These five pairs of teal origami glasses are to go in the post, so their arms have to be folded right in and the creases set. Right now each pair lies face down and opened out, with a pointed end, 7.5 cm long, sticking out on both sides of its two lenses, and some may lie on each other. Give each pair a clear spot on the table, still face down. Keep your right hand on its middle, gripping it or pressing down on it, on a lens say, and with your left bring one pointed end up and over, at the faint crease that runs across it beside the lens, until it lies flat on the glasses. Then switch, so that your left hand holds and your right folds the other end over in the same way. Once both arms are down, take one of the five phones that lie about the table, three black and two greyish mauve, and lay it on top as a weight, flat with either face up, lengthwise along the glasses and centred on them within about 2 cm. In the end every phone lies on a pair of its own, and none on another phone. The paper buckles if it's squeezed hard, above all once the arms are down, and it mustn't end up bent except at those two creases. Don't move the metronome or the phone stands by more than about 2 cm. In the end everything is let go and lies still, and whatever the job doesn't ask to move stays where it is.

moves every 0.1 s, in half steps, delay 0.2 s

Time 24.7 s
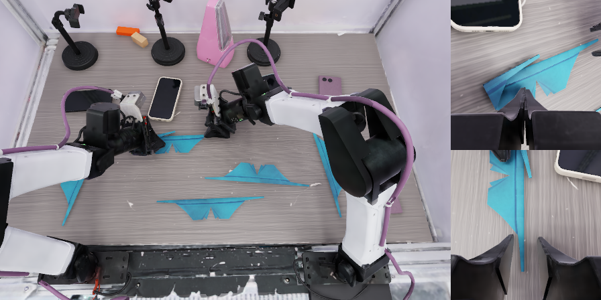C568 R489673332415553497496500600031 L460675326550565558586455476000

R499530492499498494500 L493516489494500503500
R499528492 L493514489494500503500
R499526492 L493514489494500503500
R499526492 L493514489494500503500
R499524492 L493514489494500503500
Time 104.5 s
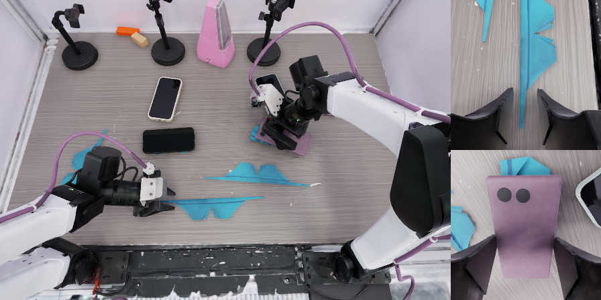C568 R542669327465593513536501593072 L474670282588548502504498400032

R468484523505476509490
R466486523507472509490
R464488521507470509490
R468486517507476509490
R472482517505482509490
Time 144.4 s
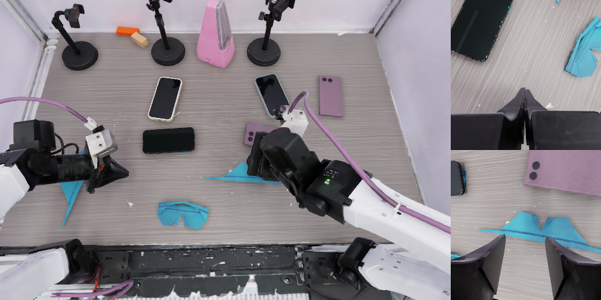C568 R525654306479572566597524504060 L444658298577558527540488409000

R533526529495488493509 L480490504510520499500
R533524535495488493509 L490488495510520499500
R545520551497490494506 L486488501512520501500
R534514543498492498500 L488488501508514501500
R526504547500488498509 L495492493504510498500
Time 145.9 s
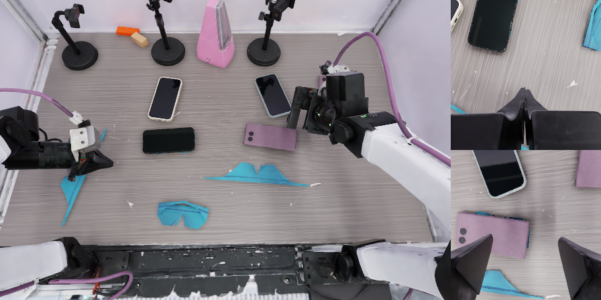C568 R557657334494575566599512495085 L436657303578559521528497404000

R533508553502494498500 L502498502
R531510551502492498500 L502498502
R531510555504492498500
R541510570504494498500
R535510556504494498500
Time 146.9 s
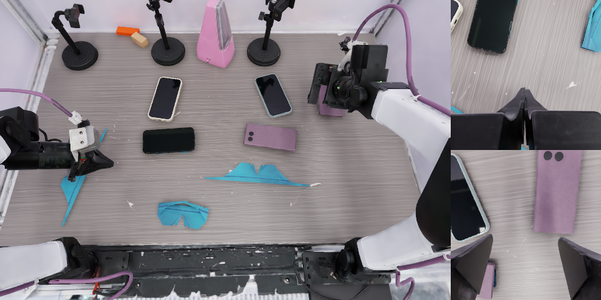C568 R575659355502574567599505491085 L436657303579558521528497404000

R524526542505496494500
R528528547505498494500
R528528547505498494500
R529524537505500494500
R521516530507500495500
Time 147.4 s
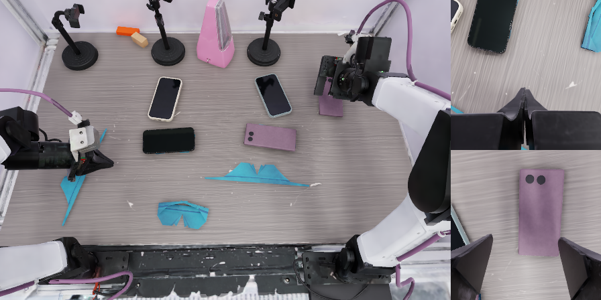C568 R580663363506574567599502490085 L436657303578558521528497404000

R512518523506498497500
R506520517504498496500
R505526515
R505530511
R503532510
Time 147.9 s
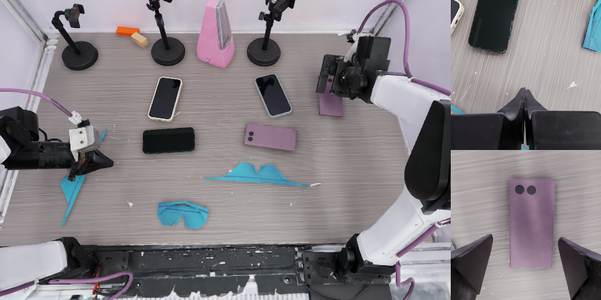C568 R583665366509573568599499488085 L436657303578558521528498404000

R503534508502496498500
R501530506
R502526502
R500526498
R500526496
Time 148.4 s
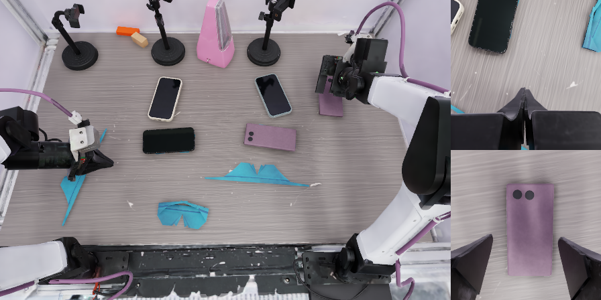C568 R584667367510571570599498488085 L436657303578558521528498404000

R499528494
R499528494
R499528492
R499524490
R499514492
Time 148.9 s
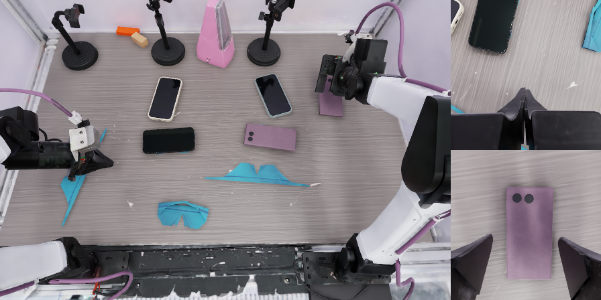C568 R584668368510571570599497488085 L436657303578558521528498404000

R498504496
R496498500
R496498500
R496498500
hold
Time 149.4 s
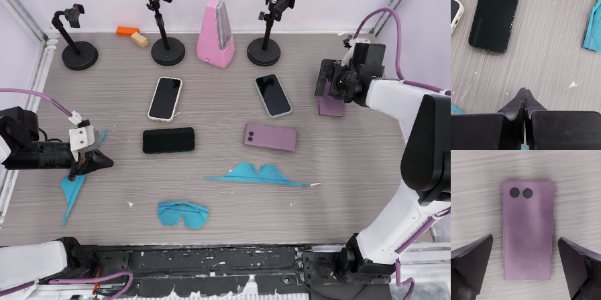C568 R584670367510572569599497489085 L436657303578558521528498404000

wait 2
R503508508502502500500
R506516517504502500500
R510522521506502501500
R510526517
R509522513
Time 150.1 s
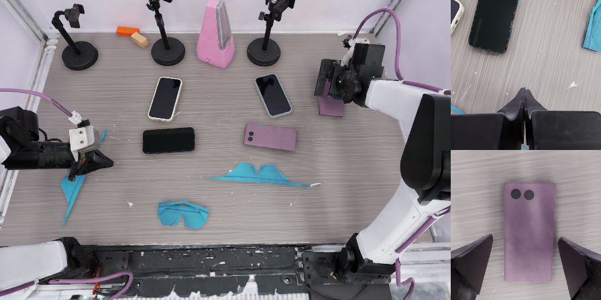C568 R584672368509571570599498489085 L436657303578558521528498404000

R505516511
R503516508502502500500
R502520504498502500500
R502524500
R502518500
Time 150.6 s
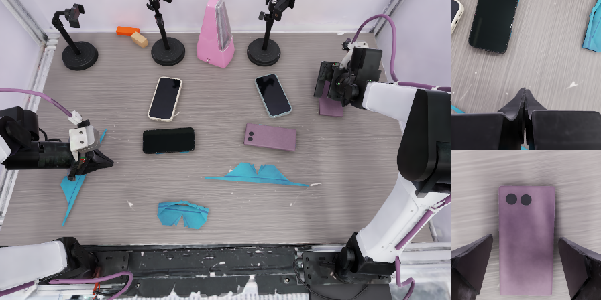C568 R585675369510570571599498488085 L436657303578558521528498404000

R502510502
R502508500
R502508500
R502508498
R500508498
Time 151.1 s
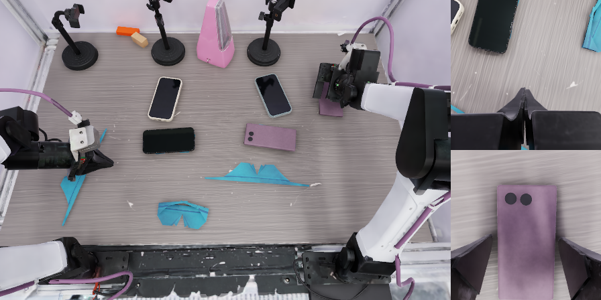C568 R585676370510570571599498488085 L436657303578558521528498404000

R500508496
R500508496
R499508494
R499508494
R499508494
R499508494
R499508494
R499508494
R499510494494500501474
R499514494494500501474
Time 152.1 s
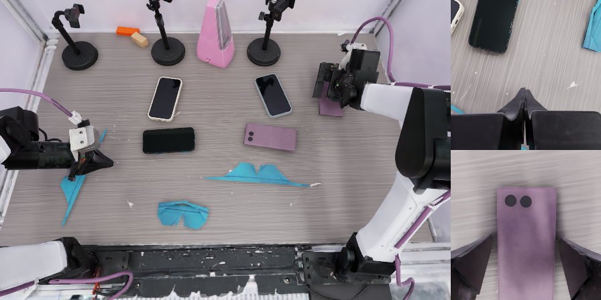C568 R585676370510570571599498488085 L436657303578558521528498404000

R499514492494500501482
R499514492494500501489
R498478498500500500489
R500444502508498501489
R490426495508490501490
R481410488506482501490
R460406472508466501490
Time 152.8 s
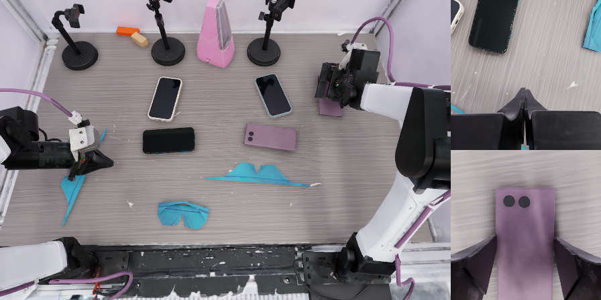C568 R585676370510570571599498488072 L436657303578558521528498404000

R441404466512454499490
R446406481518458500490
R441406486522460498490
R429408487526460498490
R414412476526456498490
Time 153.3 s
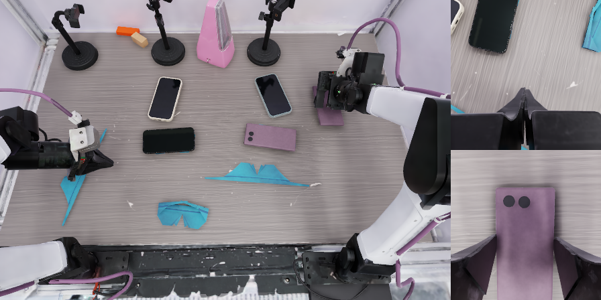C568 R580674360498576565600500503072 L436657303578558521528498404000

R429414489526464500490
R430412493528466501490
R431416491528468501490
R420422476526466500490
R429422491528470503490
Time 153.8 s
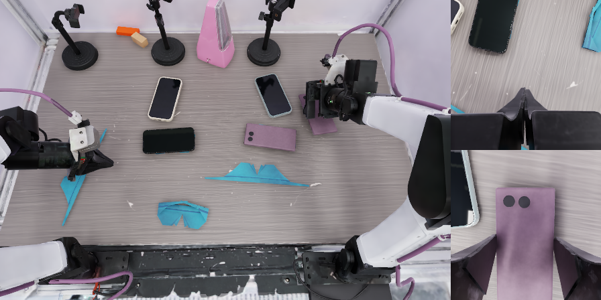C568 R569672350486577563598501520072 L436657303578558521528498404000

R427422491528470503490
R429426487528472505490
R418430474526470504490
R429428487528474505490
R429426491528474505490
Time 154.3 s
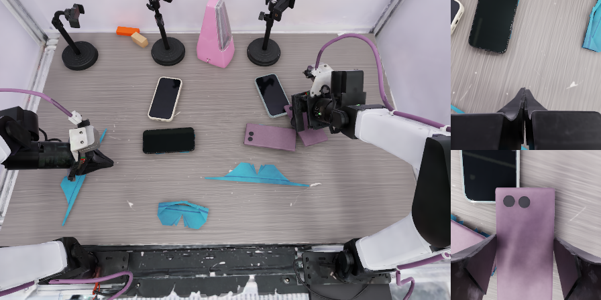C568 R557671340477577559594502534072 L436657303578558521528498404000

R427430487528474505490
R418434474526472504490
R431436485526476506490
R433434486526478506490
R433436486526480506490
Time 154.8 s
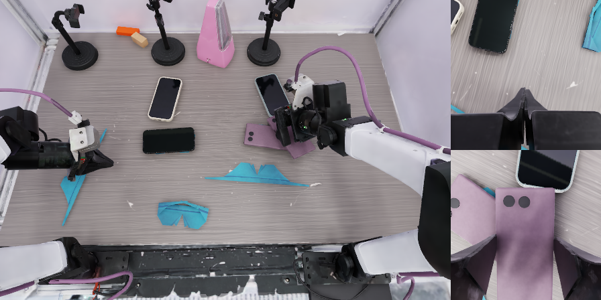C568 R545670331468577556588502548072 L436657303578558521528498404000

R418438470524476506490
R429438483523480508490
R433440484523482510490
R433442482521484510490
R421444468521480510490
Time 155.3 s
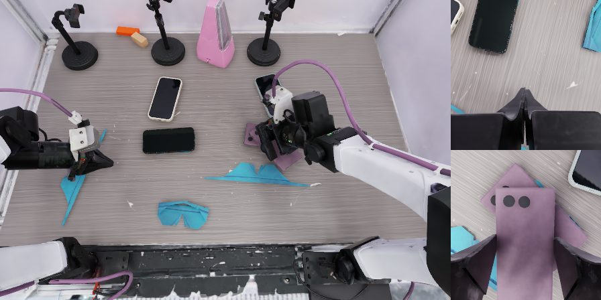C568 R535669323462576552581501558072 L436657303578558521528498404000

R427442481521484510490
R429442481521486512490
R430444479521486512490
R419444468519482512490
R432442479519486514490
